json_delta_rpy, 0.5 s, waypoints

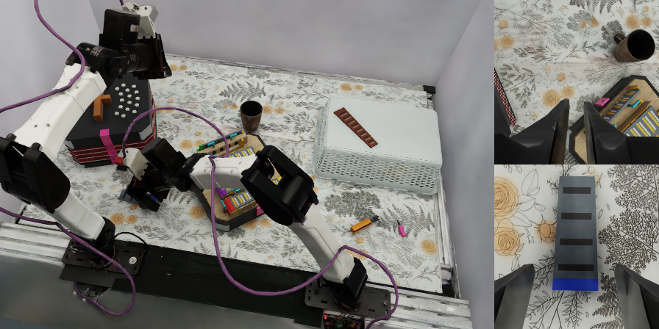R 178 245 40, 5 76 -64, 100 -6 1, 64. L 388 210 301, 80 -20 -57, -5 -96 27, 11. Camera -328 -114 988, 56 9 -82, 17 -98 1

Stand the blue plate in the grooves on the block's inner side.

{"right": {"position": {"x": 0.9, "y": -4.5, "z": -20.4}, "rotation": {"roll": -0.1, "pitch": 0.0, "yaw": -0.1}, "grip": 0.71}, "left": {"position": {"x": 0.0, "y": 0.1, "z": 0.0}}}
